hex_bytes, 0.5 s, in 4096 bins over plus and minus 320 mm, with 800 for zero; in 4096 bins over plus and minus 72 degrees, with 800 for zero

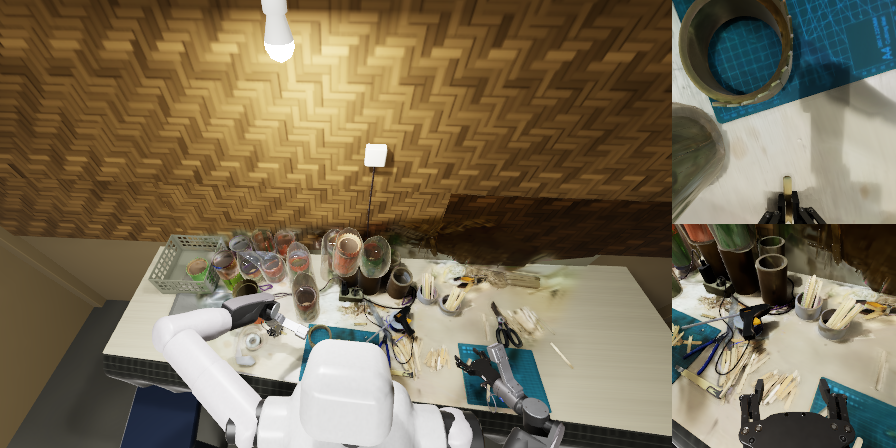R 466 1067 293, -29 59 75, 94 4 33, 70. L -233 1230 435, 3 100 4, -40 5 -92, 8. Camera 1240, 0 77 64, 100 0 0

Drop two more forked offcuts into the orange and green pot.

800800800800800800000804805782800800800FFF
